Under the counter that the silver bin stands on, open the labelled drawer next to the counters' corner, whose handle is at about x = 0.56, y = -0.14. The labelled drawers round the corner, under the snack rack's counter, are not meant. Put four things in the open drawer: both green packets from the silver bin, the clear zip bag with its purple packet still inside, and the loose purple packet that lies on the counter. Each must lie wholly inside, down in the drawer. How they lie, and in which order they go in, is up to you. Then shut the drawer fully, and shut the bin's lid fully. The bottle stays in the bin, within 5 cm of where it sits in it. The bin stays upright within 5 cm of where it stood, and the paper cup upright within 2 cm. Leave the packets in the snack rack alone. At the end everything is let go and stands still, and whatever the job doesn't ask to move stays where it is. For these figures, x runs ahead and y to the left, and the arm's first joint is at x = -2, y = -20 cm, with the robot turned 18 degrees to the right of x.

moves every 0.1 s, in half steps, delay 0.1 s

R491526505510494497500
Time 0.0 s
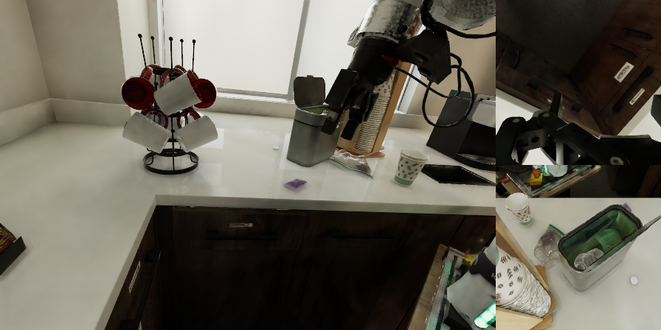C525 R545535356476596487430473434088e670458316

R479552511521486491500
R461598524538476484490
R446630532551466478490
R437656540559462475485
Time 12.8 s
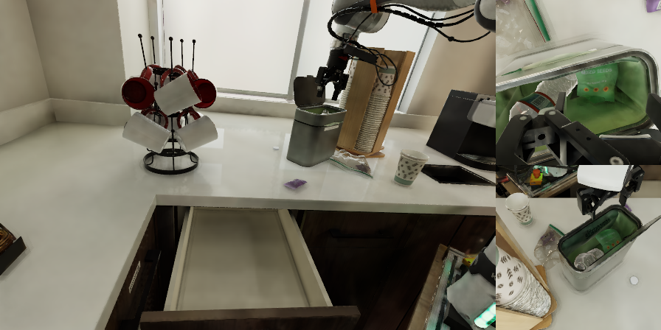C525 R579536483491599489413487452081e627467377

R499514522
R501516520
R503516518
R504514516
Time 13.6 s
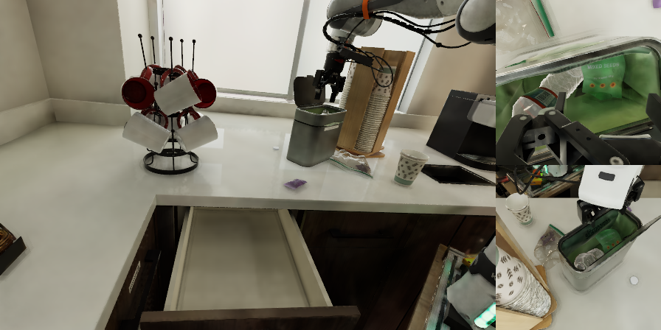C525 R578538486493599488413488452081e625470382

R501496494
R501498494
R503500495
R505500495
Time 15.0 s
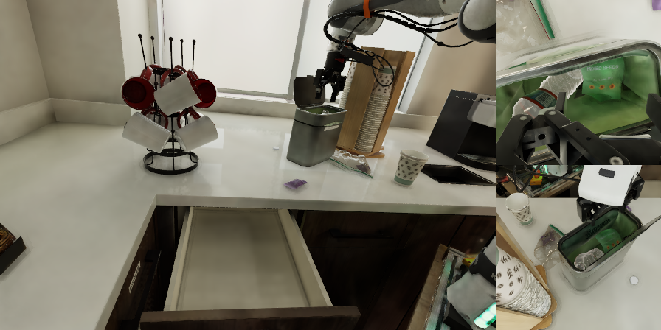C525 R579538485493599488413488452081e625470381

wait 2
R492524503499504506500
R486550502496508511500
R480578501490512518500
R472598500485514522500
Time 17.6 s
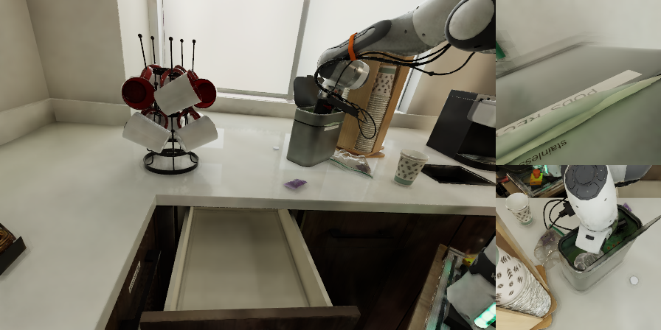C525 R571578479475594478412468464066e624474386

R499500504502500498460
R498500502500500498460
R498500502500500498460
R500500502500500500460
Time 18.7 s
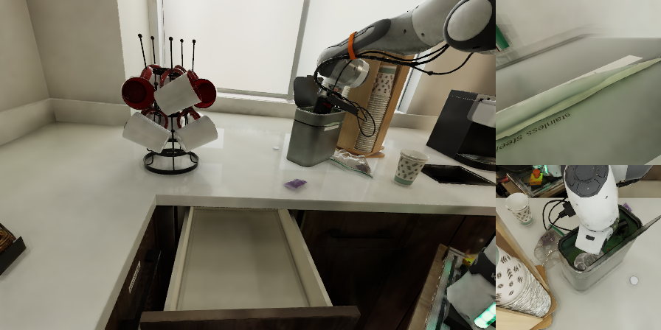C525 R572575483477596482412471461064e624473385

R534378499522482470490
R532362487526482468490
R525348480520488473490
R520338475513496480490
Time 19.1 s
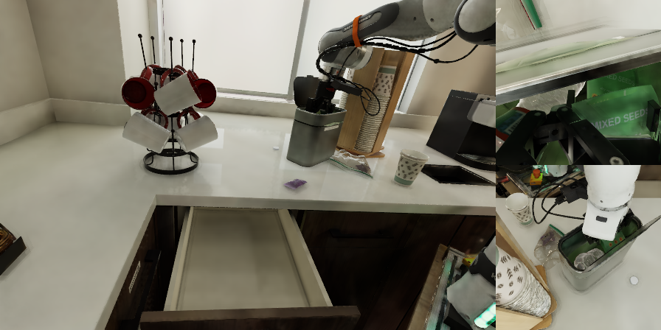C525 R574558486491599493415488449064e624470380

R507352465508502485490
R497368456506504487490
R464412424504506487490
R436448394504508487490
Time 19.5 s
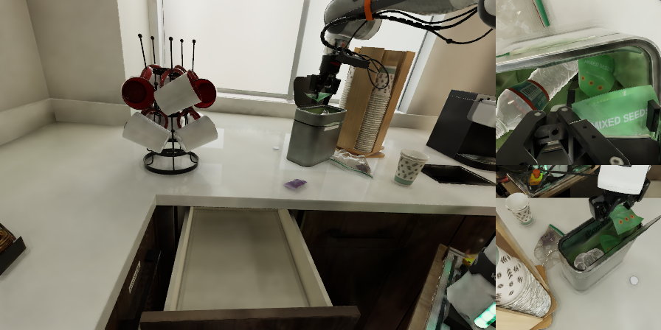C525 R572537482494600498415494448064e625465373

R413486365502508490490
R406510344502508490490
R417534334503508493490
R427546335503508495490
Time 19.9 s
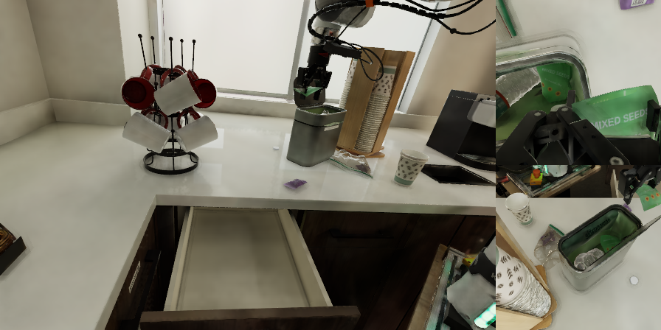C525 R554536463497600498414497450064e625462365

R441564335504508497490
R451574337504508499490
R458582338504508499490
R460584338504508499490
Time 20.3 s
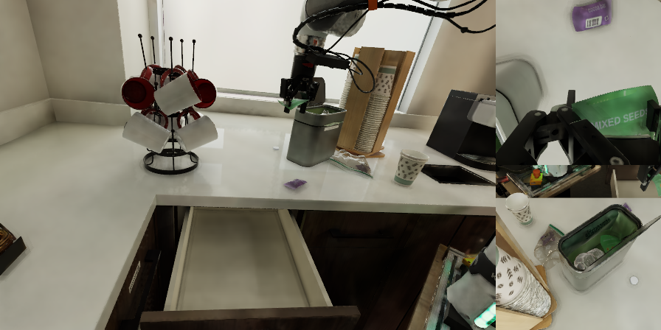C525 R540547440496600497413496452064e625459358

R460584338504508501490
R458584340504508501490
R456584341505508503490
R456582343503508504490
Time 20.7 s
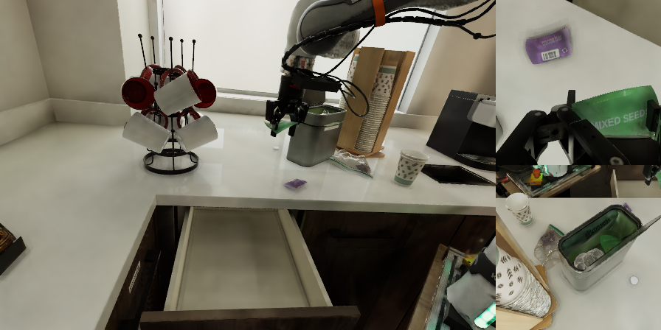C525 R529560417496600497412495454064e625457352

R454582343503508504490
R453582345501508504490
R449582348501508504490
R445586348499508504490
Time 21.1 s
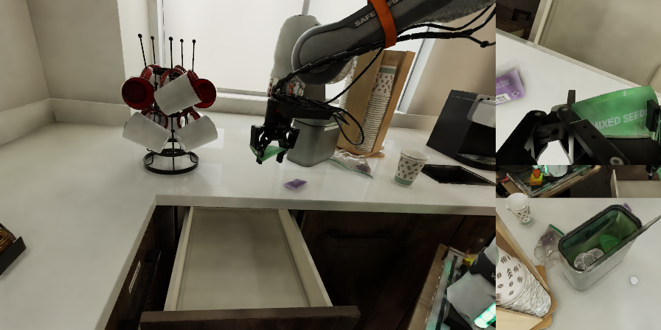C525 R520573394493600497411493455064e622458349

R441590351499508504490
R440592353499508504490
R438594354499508504490
R436592356500508502490
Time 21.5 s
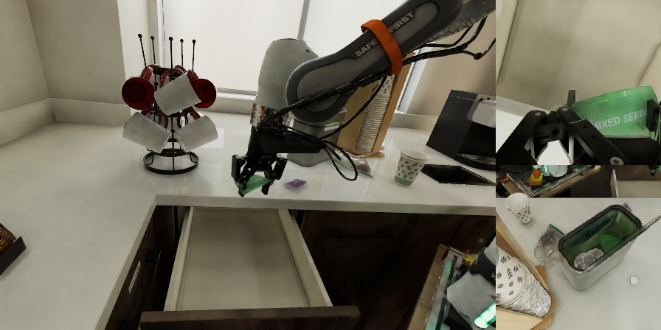C525 R509586371491599495410490458064e614461348

R437600362502508502490
R436606366502506502490
R438616386501506504490
R443626403500506502490
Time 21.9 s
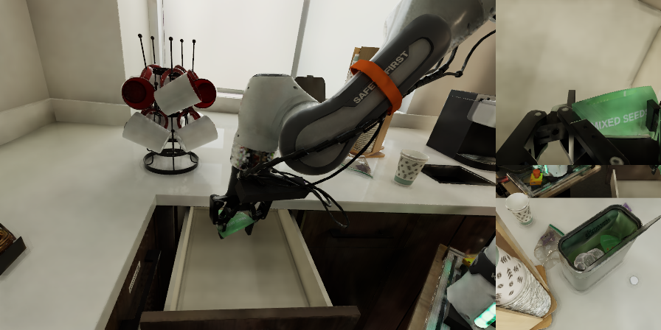C525 R501601350489599495409488460063e602467347

R455634430
R462638451
R471638470
R477636483
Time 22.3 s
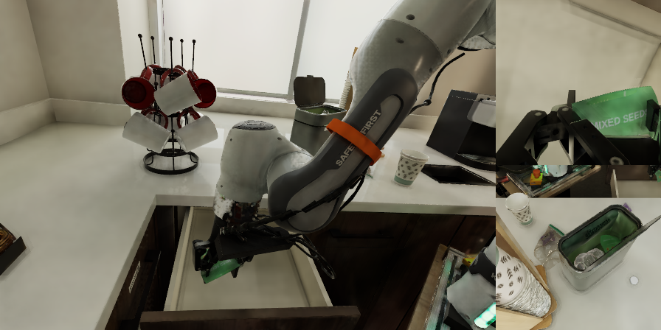C525 R496621340489599494409488461063e589478346

R483614492
R487594496
R488554498
R490524498
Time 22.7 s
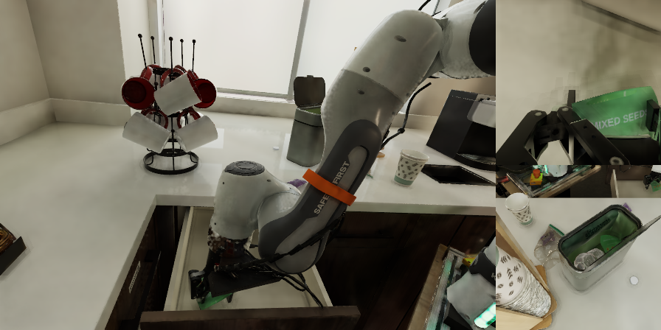C525 R495638339490599495408488462063e581488346

R491502495503502504518
R493492495503502504518
R497492494502502502518
R501492496502500502517
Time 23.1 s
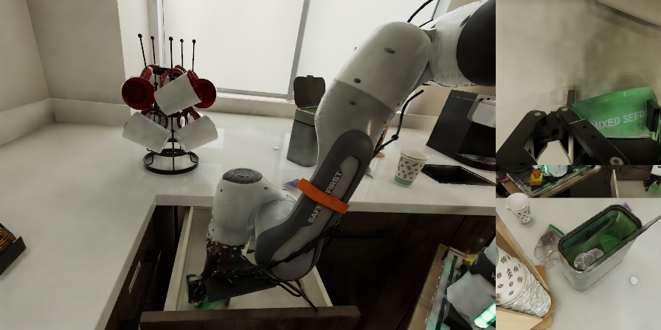C525 R494639339489599495408487462072e579490346

R501494496502500502509
R504494497
R506494499
R506496501
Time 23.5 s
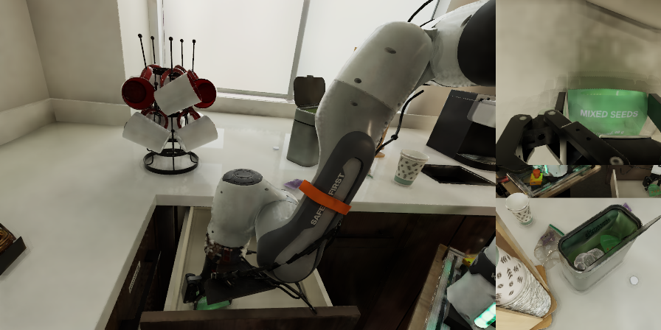C525 R493638339488599496408487462081e579490346

R506496501
R506496501
R506496501
R506496501
R504496499
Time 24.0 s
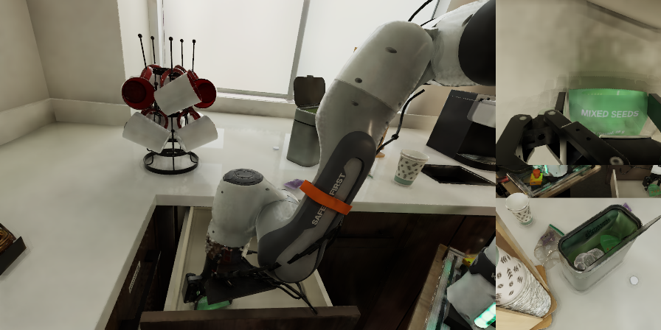C525 R494638339488599496408487462081e579490346

hold
hold
hold
hold
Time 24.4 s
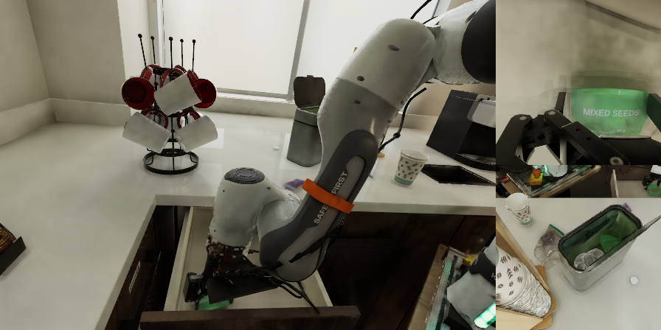C525 R494637339488599496408487462081e581488346

hold
R500474500
R500446500
R503398506
R511362508
R530338528499500494500
R546326548497500492500
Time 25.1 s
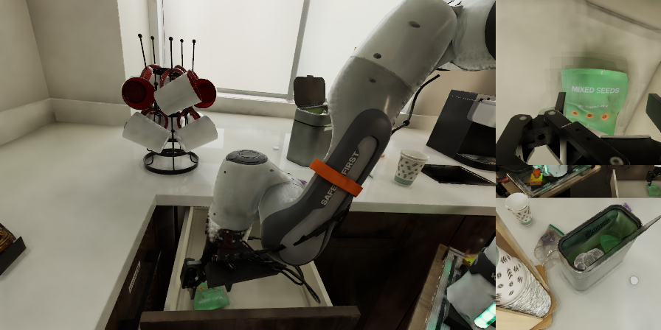C525 R492625340485599497409485462081e585482345

R566338577495498491500
R580354599495494491500
R590378616495492491500
R593396624495492491500
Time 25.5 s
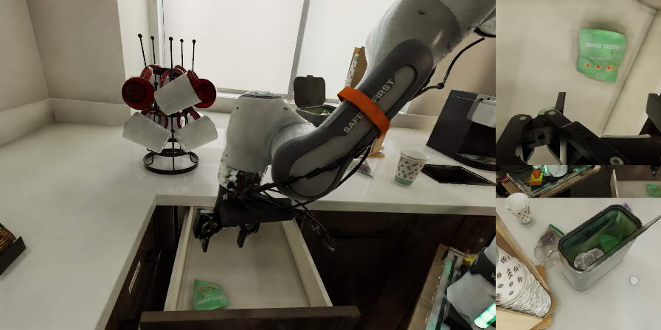C525 R499599356488599499408488462081e602467347

R593406622495492491500
R589410620493490491500
R585408621493490493500
R583408621493490493500
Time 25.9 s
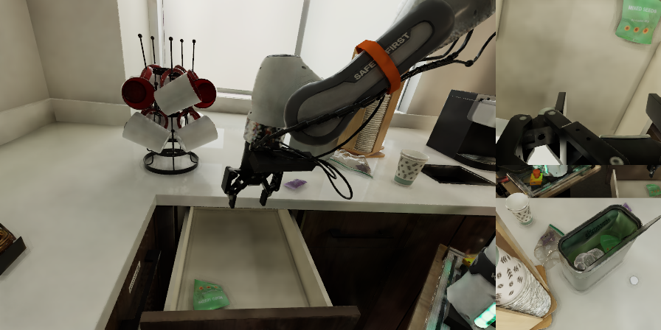C525 R512586378492600499408492461081e615460349

R581406621493490495500
R579406620493490495500
R573406621491490495500
R567404621491490495500
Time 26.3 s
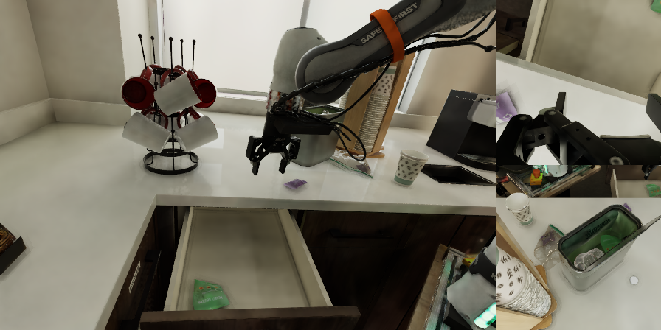C525 R525573399495600500409495459081e625457349

R563404624491490495505
R559404625491490495505
R557406627491488497505
R556406631491488497500
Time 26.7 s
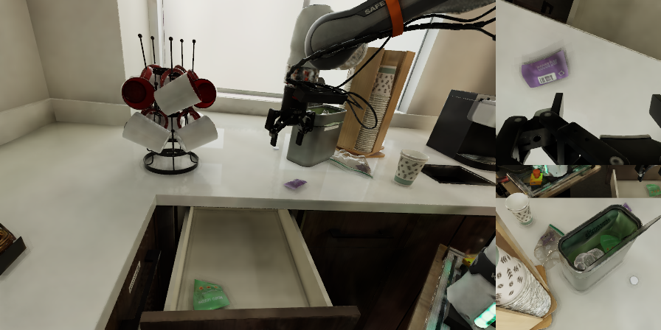C525 R537559419497600499409497458086e630456350

R556406633491488495500
R557406635493488495500
R553410640493488495500
R552416644493488495500
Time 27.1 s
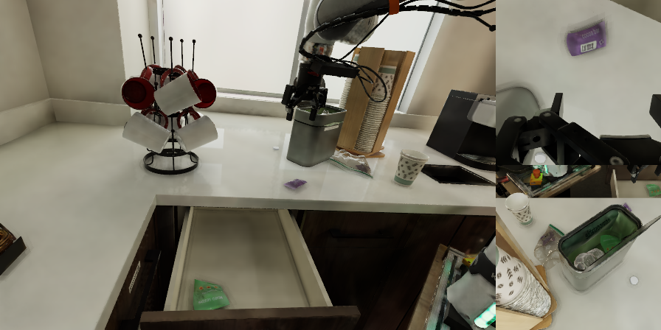C525 R549544439498600499410498457087e631456353

R557432651493488495500
R560446657491488497500
R561470653488488502500
R558488647486488504500
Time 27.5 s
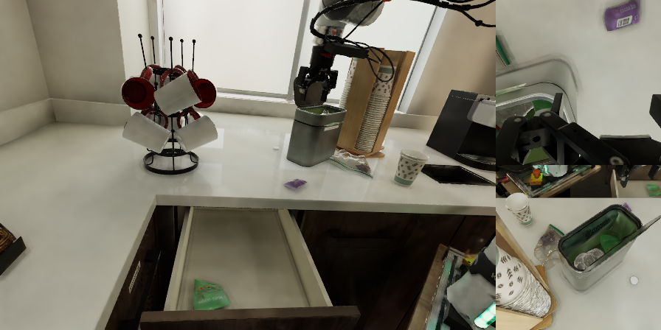C525 R562534460500600499410499456087e629459361

R552510634483488509500
R547522622482490513500
R531528600484490515500
R520526582486490514500
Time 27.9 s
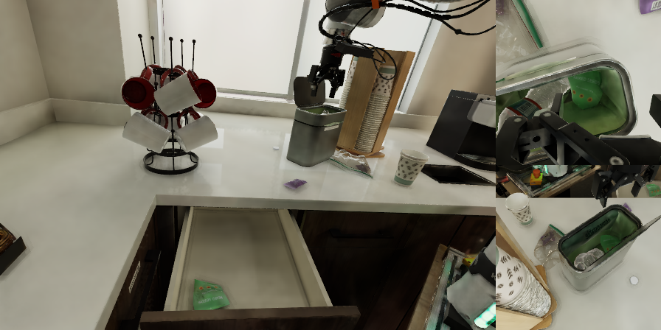C525 R574535478497600494410495456087e627464372

R499518551490490512500
R484508527491490509500
R475500512493490507500
R474498504493490507500
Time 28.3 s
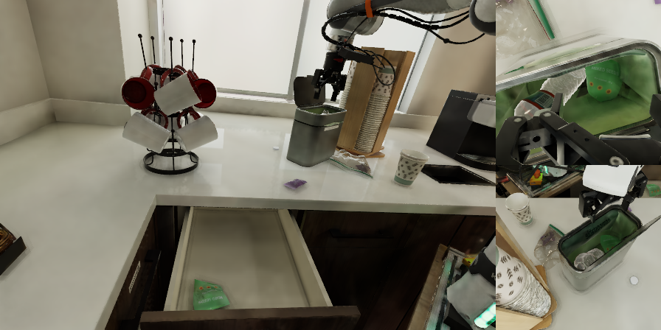C525 R577538484495600492411492456087e626467378

R476498502493490507500
R478500501493490507500
R481502505495492505500
R489500508496494503500
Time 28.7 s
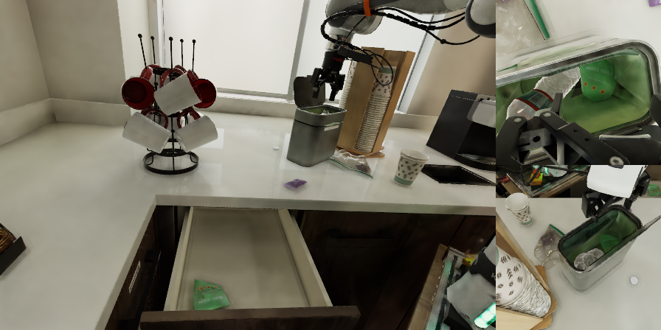C525 R575538483494599489412489453087e625469379

R495498507
R499496504
R500496502
R502496498
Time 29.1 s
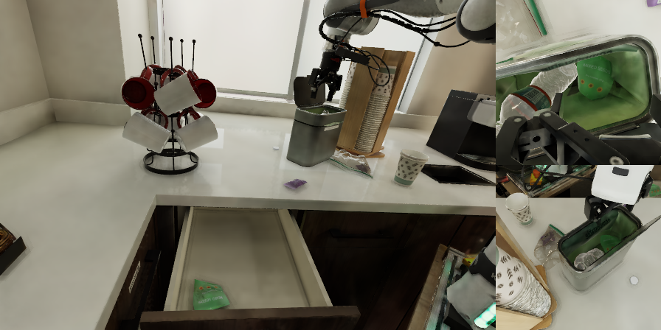C525 R574538485493599488413488452087e624470381

R501498496
R501500496
R501500496
R501500496
R501500496
R501500496
R501500496
R501500496
R501500496
R501500496
R501500496
R501500496
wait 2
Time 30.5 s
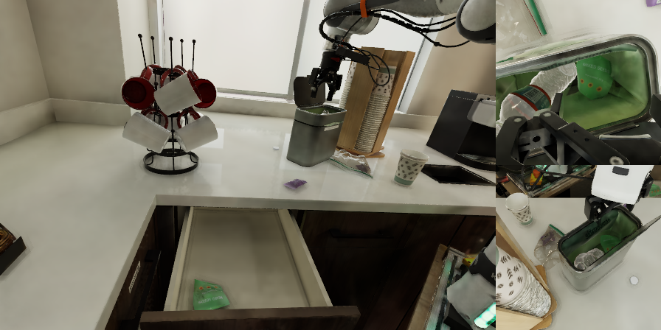C525 R574538484493599488413488452087e624470381

hold
hold
hold
hold
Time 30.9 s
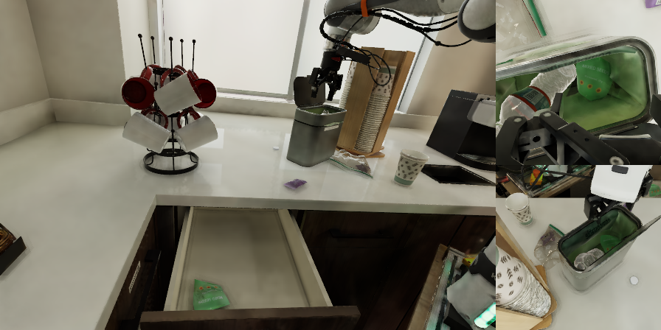C525 R574537484493599488413488452087e624470381

hold
R499530504500506502500
R499556504499510504500
R497588507497514507500
R495608509497516509500
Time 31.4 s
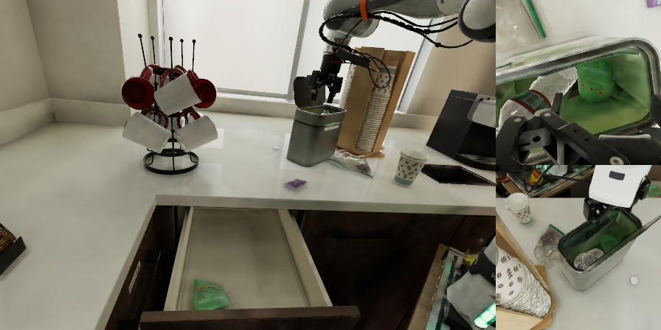C525 R575543484492599487412487455087e624470381

R495616509497518509500
R496620511497518509500
R493610507497514507500
R493598505499512506500
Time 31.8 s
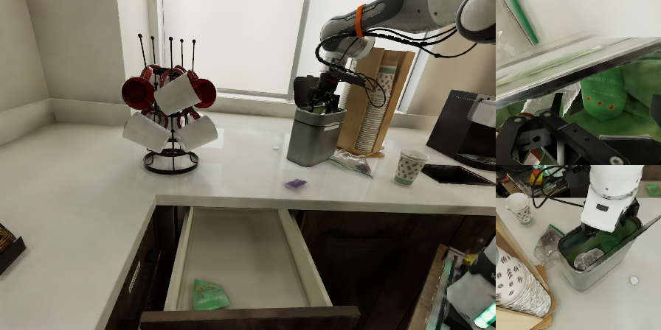C525 R575560483489598485409484462087e624471382

R492586503499508506500
R490580499501506506500
R490576498503504504500
R490576498
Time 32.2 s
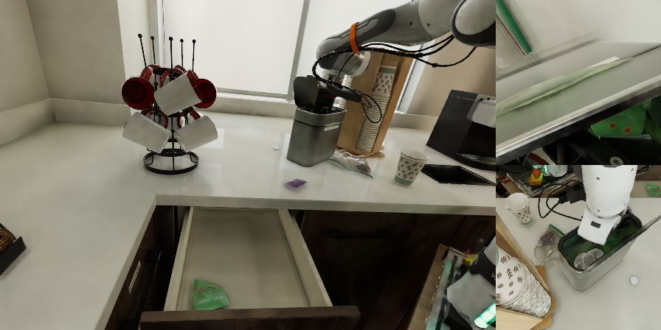C525 R574572481488598484408483464087e623472383

R490570499
R492568501
R494550503
R496536503
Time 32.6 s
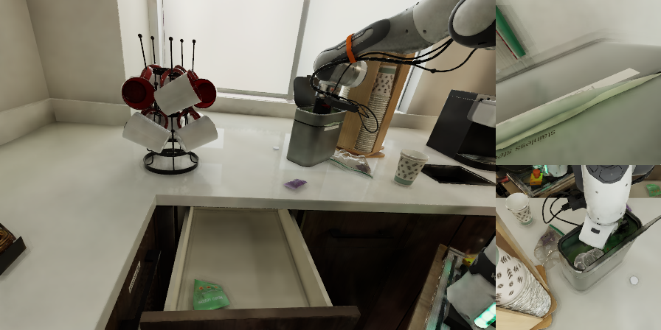C525 R574580481487598486408483465087e622473384

R503524510
R509518517
R515516522
R523512529
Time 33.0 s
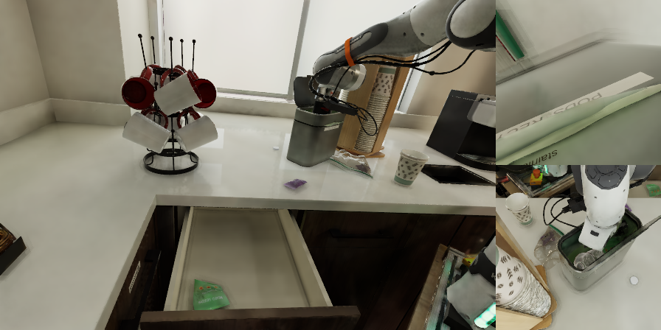C525 R574581481487598486408483465087e622473384

R523510529
R522508527
R518492524
R513474520
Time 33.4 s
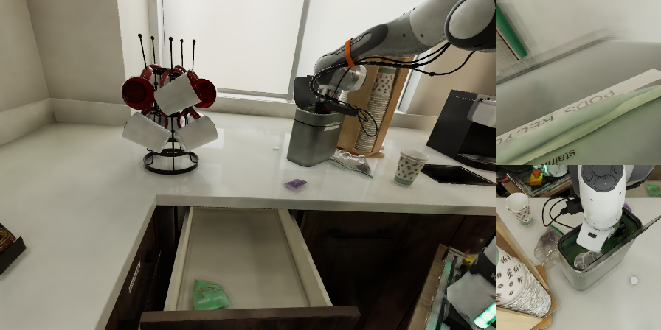C525 R575582482486598486408482466087e622474385

R501474508
R489474496
R485492492500498502500
R483508494
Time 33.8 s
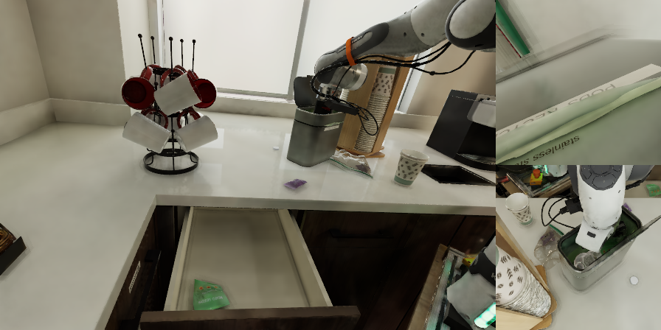C525 R574580482486598486408482465087e622473384

R484516500505498505500
R486516512509500509500
R488512514509500509500
R490508512507498507500
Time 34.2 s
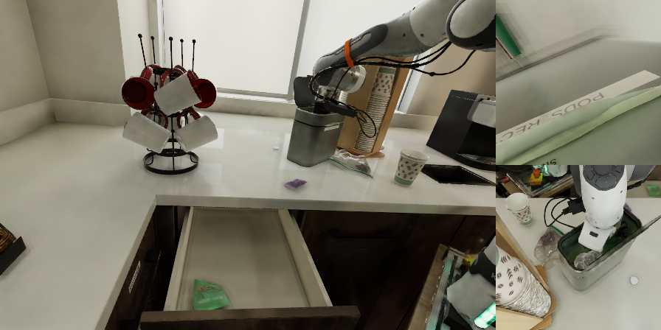C525 R573583481484598488408481466087e622473384

R493502509505496505489
R495504507503496504489
R495504507503496504486
R497506505
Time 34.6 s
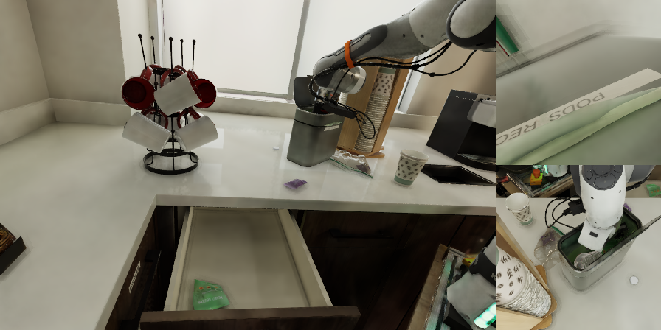C525 R572583482484598489408481466075e622473384

R497506505503496504491
R497506507503496504495
R497506505503496504491
R497508507503496504495
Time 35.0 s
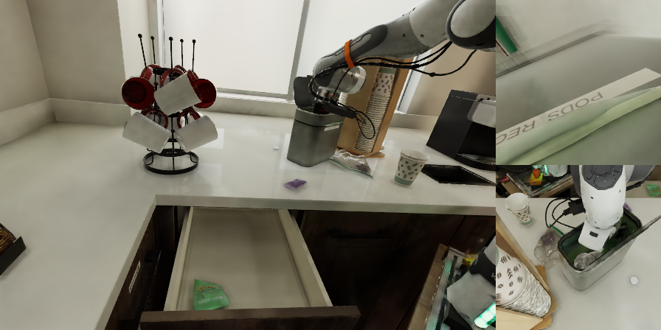C525 R572583482483598489408480466067e622473384

R499506506502498502460
R499506504502498502460
R501506504500498500460
R502506502
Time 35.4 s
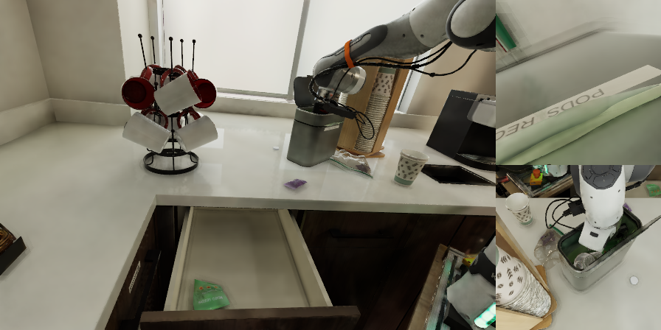C525 R572583482483598490409480464067e622473384

R502506502
R502506502
R502506502
R502506502
R502506502
R502506502
R509480505500496498490
R517454506501494494490
R524422509503488491490
